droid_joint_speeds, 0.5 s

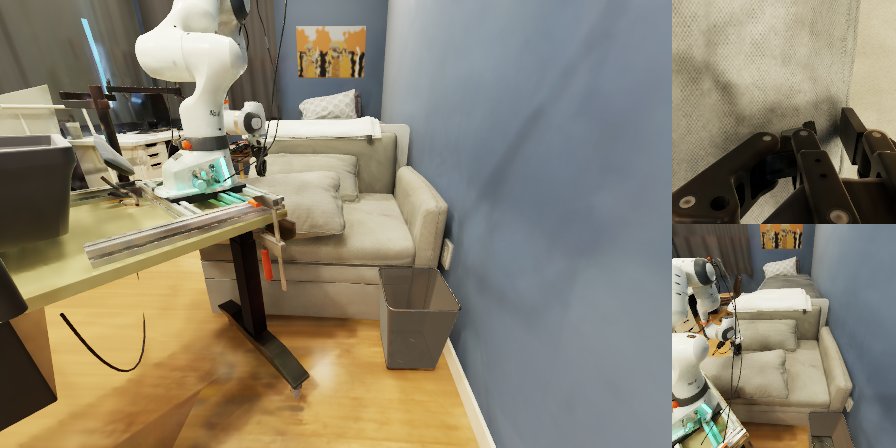R joints 47 38 -3 -136 19 177 72, 359 310 667, 4 2 -100, 71 70 4, 24. Camera -335 -829 991, 67 63 -40, 68 -73 0

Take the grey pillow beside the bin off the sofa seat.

[0.00, 0.09, 0.00, 0.08, 0.00, 0.00, -0.01, 1.00]
